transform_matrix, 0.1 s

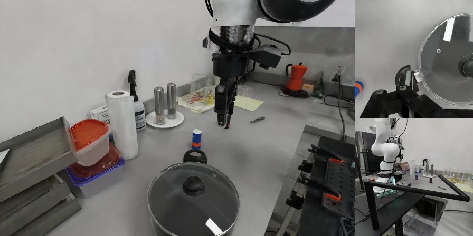R 414 259 299, -8 1 -100, -23 97 3, 76. Camera 246 656 523, 56 -68 -48, -77 -64 1
matrix: -0.970 -0.226 -0.083 0.414 -0.228 0.974 0.008 0.259 0.079 0.026 -0.996 0.299; gripper: 0.076

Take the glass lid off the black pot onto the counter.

matrix: -0.966 -0.252 -0.058 0.419 -0.253 0.968 -0.001 0.290 0.057 0.014 -0.998 0.276; gripper: 0.077
